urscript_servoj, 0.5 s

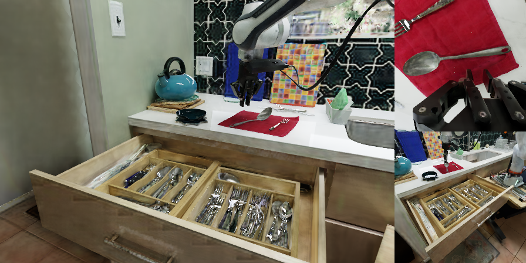R joints -22 23 2 -92 -5 125 2, 662 -261 87, 11 -11 -99, 36 93 -6, 24. Camera 140 527 298, 66 -67 -34, -71 -71 0
servoj([-0.3922, 0.4070, 0.0379, -1.6091, -0.0805, 2.1732, 0.0409])
rq_move(184)

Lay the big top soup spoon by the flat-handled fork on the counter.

servoj([-0.3023, 0.3909, 0.0474, -1.5900, -0.0484, 2.0866, 0.3205])
rq_move(183)
